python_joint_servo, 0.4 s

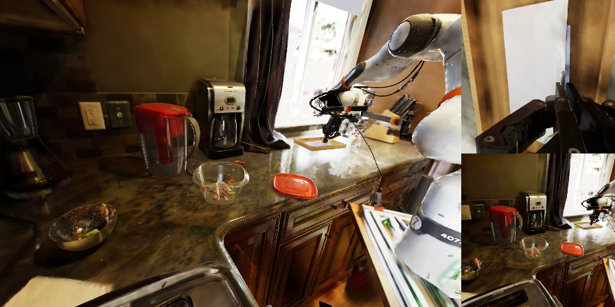R joints -83 33 8 -100 7 148 -122, 701 190 43, 20 16 -97, -75 -61 -26, 9. Camera -507 375 363, 88 31 -37, 35 -94 4
arm.servo_j([-1.444, 0.584, 0.132, -1.747, 0.131, 2.581, -2.134])
arm.gripper.move(0.009)

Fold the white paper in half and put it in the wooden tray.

arm.servo_j([-1.444, 0.585, 0.132, -1.747, 0.130, 2.578, -2.133])
arm.gripper.move(0.004)
